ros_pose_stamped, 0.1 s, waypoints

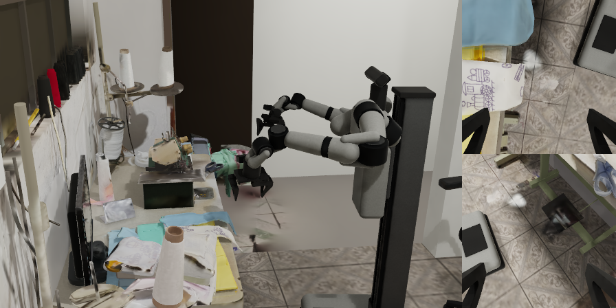R 405 -429 125, 33 69 -65, 90 -43 0, 89. L 500 273 137, 7 -24 -97, -96 -29 0, 89. Base. Camera 529 1783 834, 2 -94 -34, -100 -2 0
right_pose: {position: {x: 0.4048, y: -0.4294, z: 0.1250}, orientation: {x: -0.769, y: -0.482, z: -0.355, w: 0.224}}
right_gripper: {position: 0.0889}
left_pose: {position: {x: 0.5001, y: 0.2732, z: 0.1366}, orientation: {x: 0.796, y: -0.591, z: 0.102, w: 0.078}}
left_gripper: {position: 0.0890}
base: {forward: 0.0000, left: 0.0000, turn_left: 0.000}

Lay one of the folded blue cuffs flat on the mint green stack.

right_pose: {position: {x: 0.4052, y: -0.4286, z: 0.1252}, orientation: {x: -0.768, y: -0.484, z: -0.357, w: 0.220}}
left_pose: {position: {x: 0.4999, y: 0.2732, z: 0.1360}, orientation: {x: 0.795, y: -0.592, z: 0.105, w: 0.078}}
left_gripper: {position: 0.0889}
base: {forward: 0.0176, left: 0.0088, turn_left: -0.008}
